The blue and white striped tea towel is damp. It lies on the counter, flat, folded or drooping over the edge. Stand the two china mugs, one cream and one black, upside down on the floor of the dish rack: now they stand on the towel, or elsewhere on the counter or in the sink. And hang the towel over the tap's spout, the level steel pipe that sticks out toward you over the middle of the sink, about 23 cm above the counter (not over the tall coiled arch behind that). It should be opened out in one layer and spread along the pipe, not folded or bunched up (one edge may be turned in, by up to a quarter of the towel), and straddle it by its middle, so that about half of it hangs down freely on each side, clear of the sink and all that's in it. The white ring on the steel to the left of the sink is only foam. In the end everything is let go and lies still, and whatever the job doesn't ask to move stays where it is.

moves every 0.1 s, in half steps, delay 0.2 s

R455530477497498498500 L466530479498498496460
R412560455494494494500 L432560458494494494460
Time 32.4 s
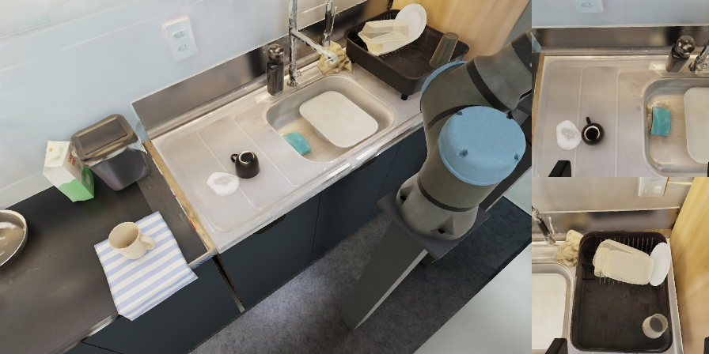C554 R650546496472586543584499555087 L513547404472588539582500557088

R379584437493492493500 L406584442491492492460
R381584438493494493500 L406584442491492492465
R378586439493494493500 L406584442491492492481
R378584439491494492500 L405584441492492490489
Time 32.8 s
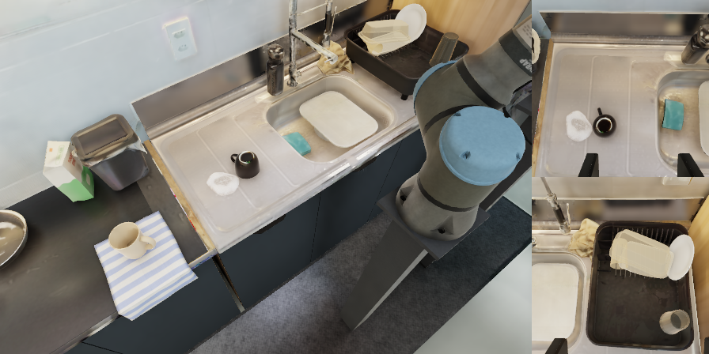C554 R635556488474588539582499558087 L501557397474590535580499560051

R378584439493492493500 L406582442492492490500
R378584439493494493500 L406582442492492490500
R378586439493494493500 L408582443491492492500
R380584440491494492500 L408584443489492491500
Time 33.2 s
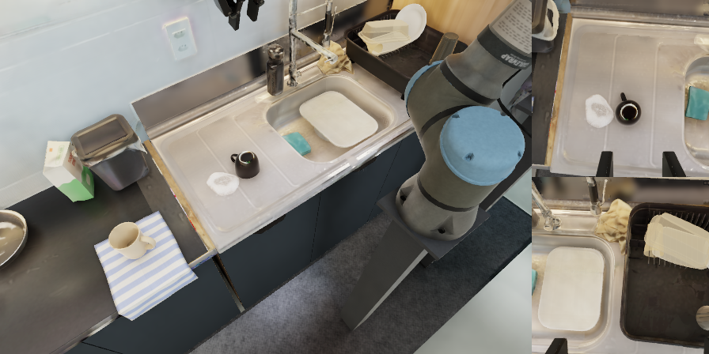C554 R613571477476591533579498561087 L484572387478593529577498564036

R379584437491492492500 L406584442489492491500
R379584437493492493500 L405582441491492492500
R377582436493494493500 L405582441493492493500
R378582439493494493500 L406582442491492492500
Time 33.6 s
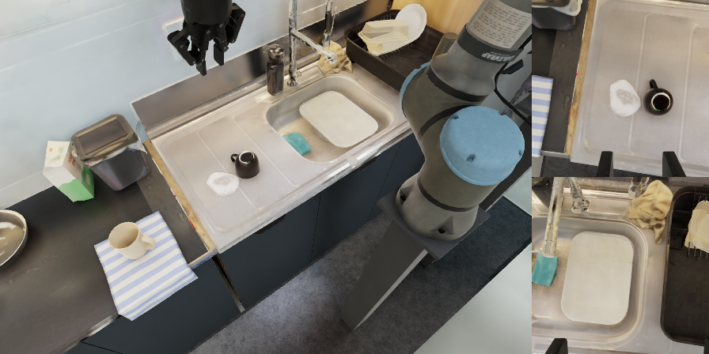C554 R591586466479594528576498565087 L468587376482596522573498568036

R378582439493494493500 L406582442491492492500
R378584439493494493500 L406580442492492490500
R379584437493494493500 L406580442492490490500
R377584436491494492500 L406582442492490490500
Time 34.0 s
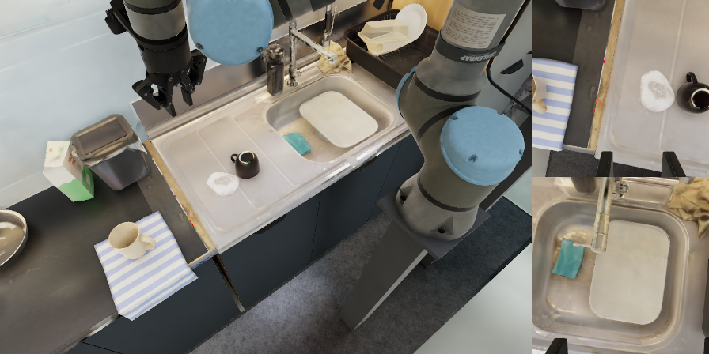C554 R569601455482596523573497568087 L451602366486598516570498572036

R377584436493492493500 L406582442491492492500
R378582439493492493500 L405582441491492492500
R379584437493492493500 L405582441491492492500
R379584437491494492500 L406584442491492492500
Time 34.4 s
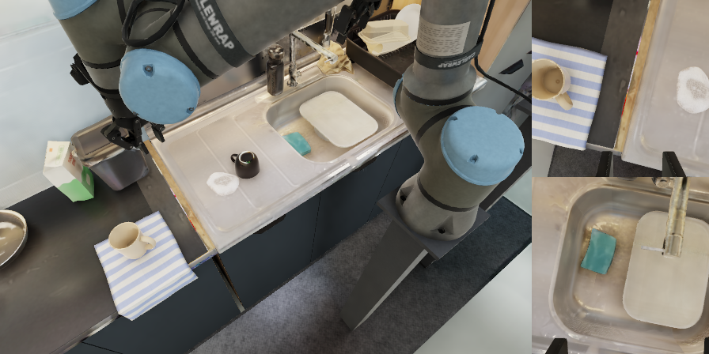C554 R547616444486598517570497572087 L434617355491599511566498575036

R377584436493494493500 L407584441491492492500
R378584439493494493500 L406582442491492492500
R381584438493492493500 L407582441492490490500
R381586438491492492500 L406582442492492490500
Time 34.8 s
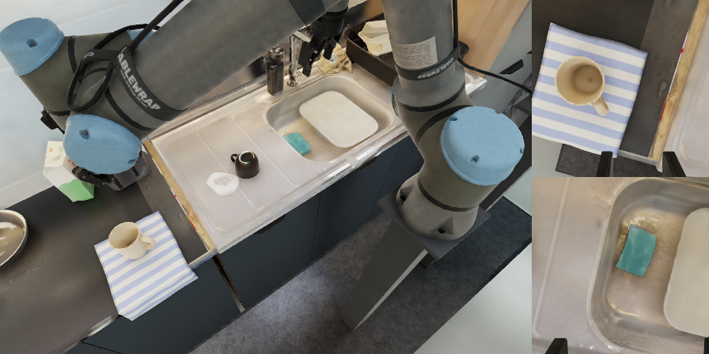C554 R525631433490599512567498575087 L417632345496600504562499579036

R382586436492492490500 L441556462494494494500
R379586437494494491500 L474524484
R379586437493492493500
R381586438493492493500
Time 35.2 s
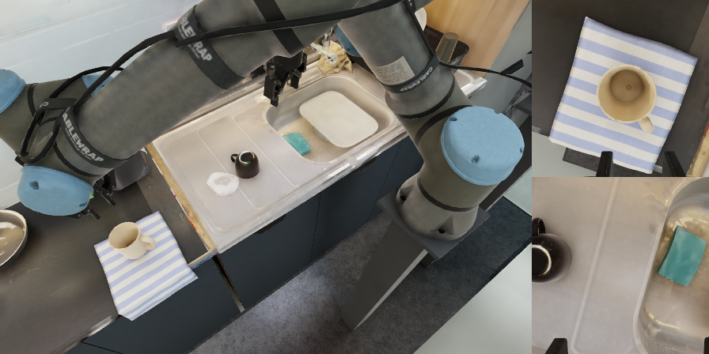C554 R503646422494600506563499577087 L403645336500600500558500581036

R381588438491492492500
R382586436493492493500
R425558458494494494500
R469526481
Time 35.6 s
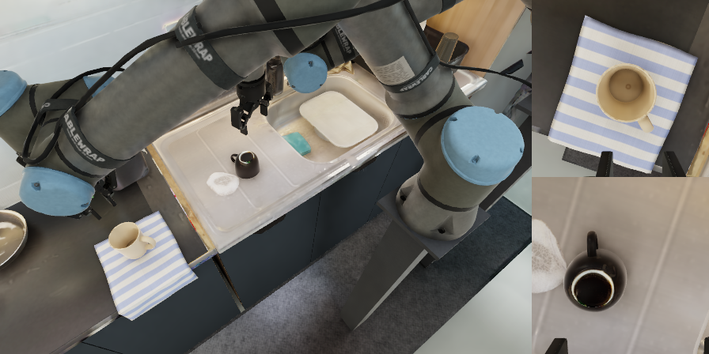C554 R481661411498600501560500580087 L403645336500600500558500581036

R503504499
R502504501
hold
hold
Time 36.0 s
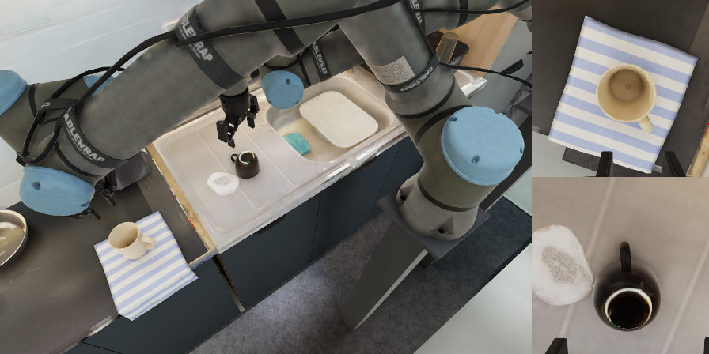C554 R474666407500600500558500581087 L403644336500600500558500581036

hold
R501516498491520495500 L500526507
R502532497483540489500 L501550514
R503542495477556484500 L504574521
R503542495477556484500 L504576521501498498500
R501540494477556484500 L504576521
R501542494477556484500 L502576523501496498500
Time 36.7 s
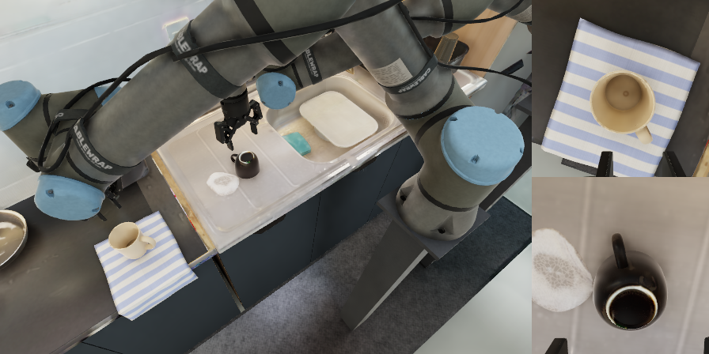C554 R475671406506599489576503565087 L403652339500600500558500582036

R501542494479552485500 L504578524
R503542495481546486500 L504576521
R500542496486532492500 L505576519499498497500
R501544498491520495500 L504574517
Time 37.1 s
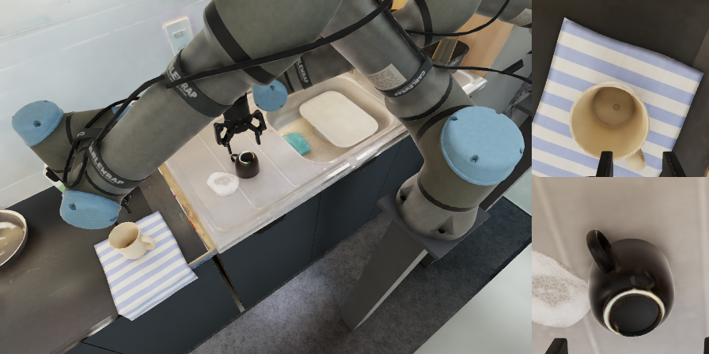C554 R475679405509596473593502536087 L403665343500600500556500583036

R501544498497508498500 L503572514
R502544501 L502568508
R500544500 L502566504
R497542501 L503564502
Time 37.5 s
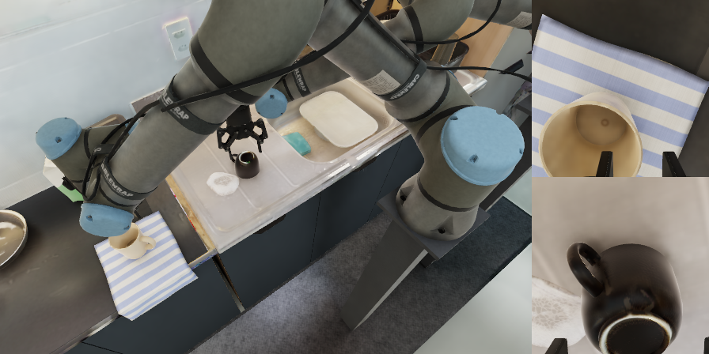C554 R475687405508594467597500525087 L403677345500600500556500583036

R500536500 L504550500
R500528500 L503536499
R500514500 L503520499
R500508500 L503512499
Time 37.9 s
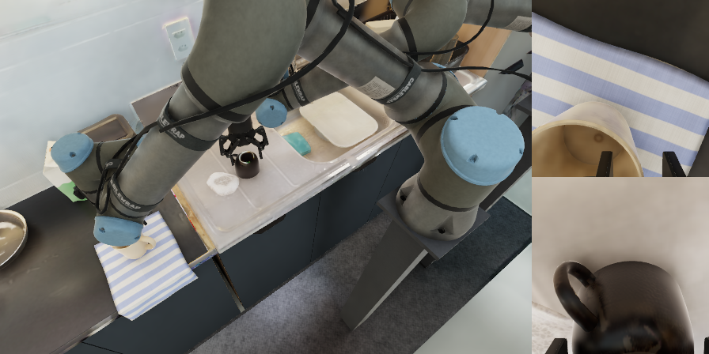C554 R475694405508594467597500525087 L403686346500600500556500583036

R498500499500500500460 L503506499500500500464
R498500499500500500460 L504506500500500500464
R500502500501500498460 L504506500500500500465
R500502500501500498460 L503504499500500500481
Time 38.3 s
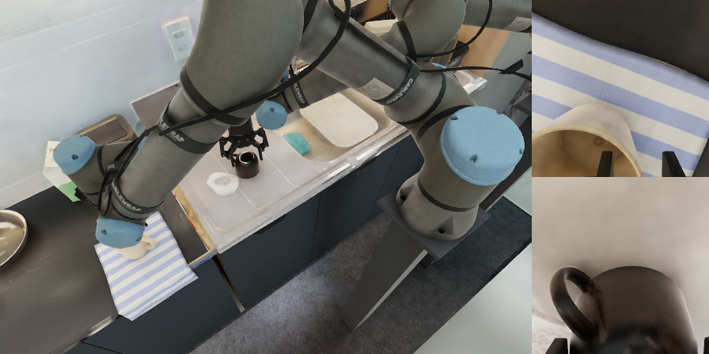C554 R475695405508594467597500525080 L403688346500600500556500583028

R500502500500500500460 L502504501501500498492
R501502498500500500460 L502504501501500498492
L503504502501500498492
L503504502
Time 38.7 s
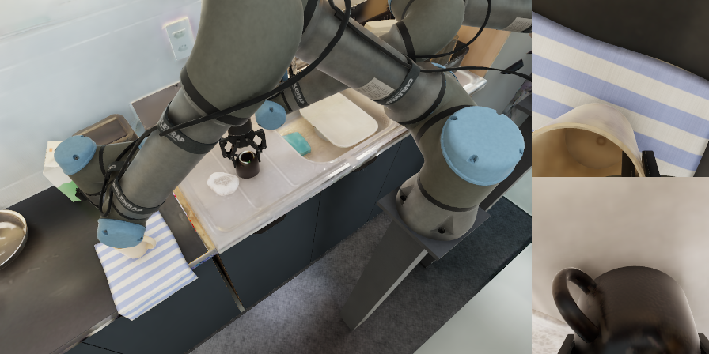C554 R475695405508594467597500525074 L403688346500600500556500583008

L503502502
L502502501
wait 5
R503466502 L502468501
R507432504 L502434501
R512402507 L500404500
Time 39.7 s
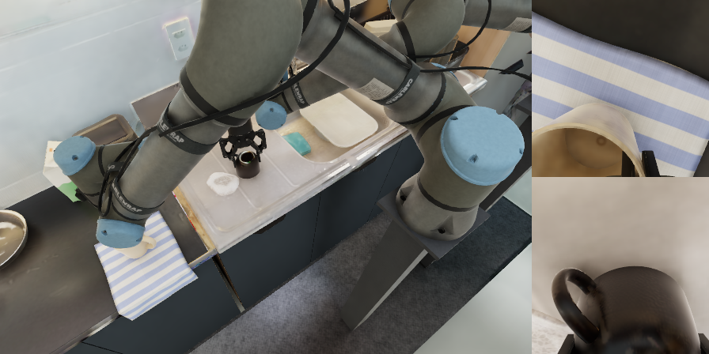C554 R475695405509594467597500525074 L403688346501600500556500583008

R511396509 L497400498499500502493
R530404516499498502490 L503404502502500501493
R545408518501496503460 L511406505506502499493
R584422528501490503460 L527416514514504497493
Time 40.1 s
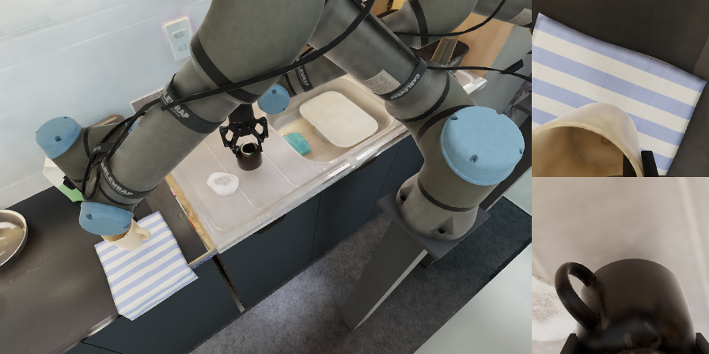C554 R478681405510594467597499525068 L404673346501600500556499583007

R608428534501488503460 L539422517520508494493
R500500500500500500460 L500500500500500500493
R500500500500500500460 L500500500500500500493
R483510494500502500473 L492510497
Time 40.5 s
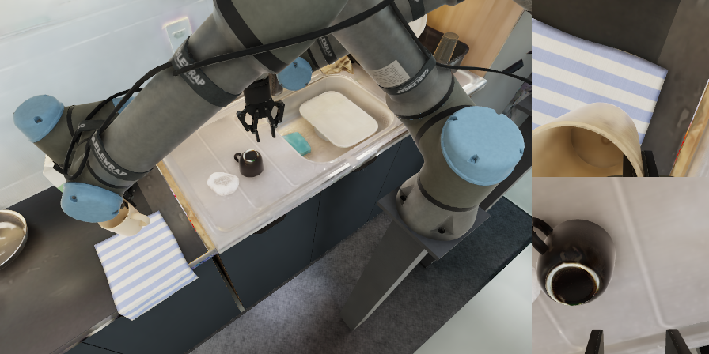C554 R492669410511594468595499530036 L409660348504600508558491581007

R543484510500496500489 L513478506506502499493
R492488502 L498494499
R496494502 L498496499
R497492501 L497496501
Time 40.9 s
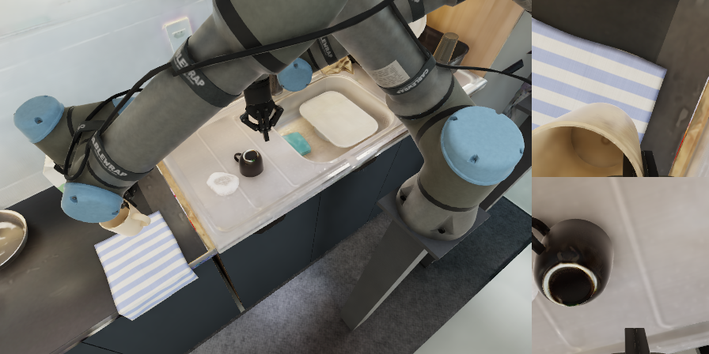C554 R492671409511594468596498529001 L408661348504600507557492582007

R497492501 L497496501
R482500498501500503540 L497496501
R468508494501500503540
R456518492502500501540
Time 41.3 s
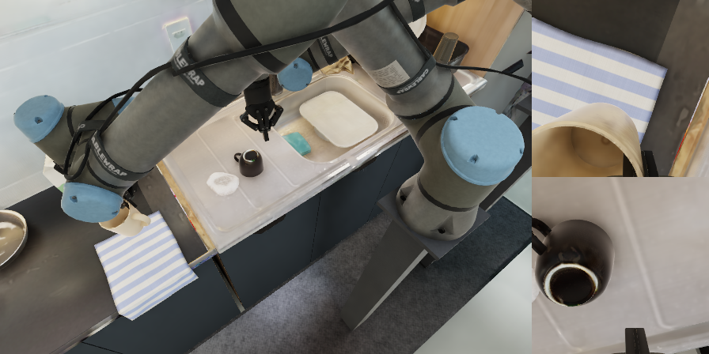C554 R492670409511594468596499529000 L408661348504600507557492582007

R460524489502502501540
R460524489503502502540
R461524490503502502540
R460522489503500502535
